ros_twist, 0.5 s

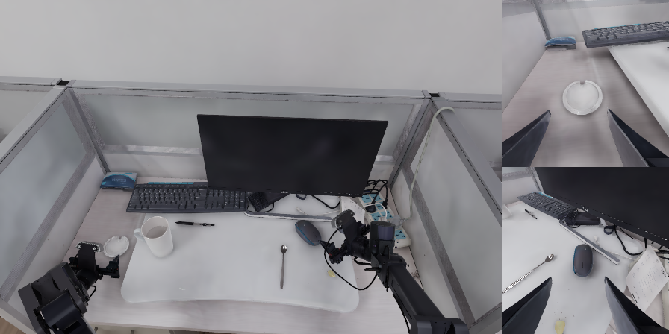R 452 -190 161, 61 60 -52, 70 -72 -1, 78. L 372 545 40, 91 -1 -42, 0 -100 1, 87. Camera -114 0 1009, 70 7 -71, 11 -99 0

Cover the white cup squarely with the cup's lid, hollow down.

right_twist: {linear: {x: 0.000, y: 0.000, z: 0.000}, angular: {x: 0.00, y: 0.00, z: 0.00}}
right_gripper: {position: 0.078}
left_twist: {linear: {x: 0.011, y: 0.003, z: -0.024}, angular: {x: -0.01, y: 0.01, z: -0.04}}
left_gripper: {position: 0.088}
